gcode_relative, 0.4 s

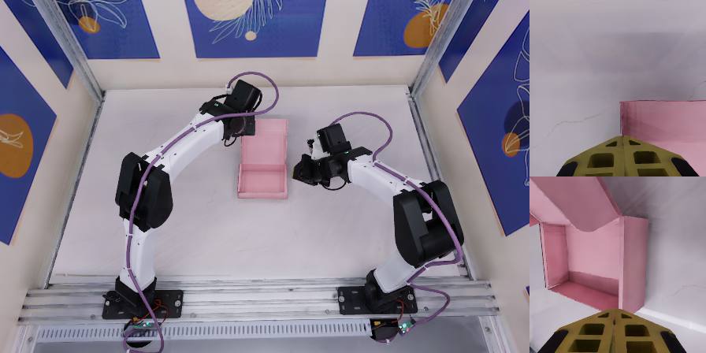R 333 -109 89, 28 55 -78, -2 -81 -58, 0. L 475 57 155, 61 -1 -79, -3 -100 -1, 0. Camera -179 -11 955, 51 -1 -86, -2 -100 0

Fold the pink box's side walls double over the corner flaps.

T1 G91 G1 X-6.9 Y9.0 Z-20.5 A3.5 B2.7 C0.7 S0.0
T2 G91 G1 X0.0 Y-1.3 Z-1.1 A0.0 B0.0 C0.0 S0.0
